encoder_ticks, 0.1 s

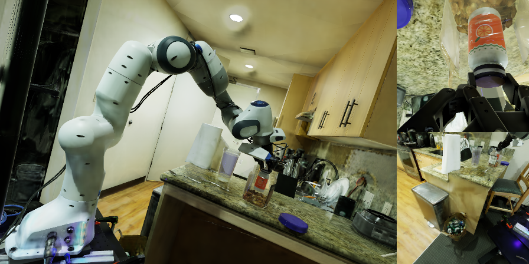R joints -42 12 27 -113 16 161 -30, 715 -190 171, 65 0 -76, 1 100 1, 39. Camera -222 -663 330, 69 72 -8, 71 -64 29
1573,2190,2357,768,2228,3882,1701,39

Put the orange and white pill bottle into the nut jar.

1580,2215,2361,771,2229,3919,1694,0
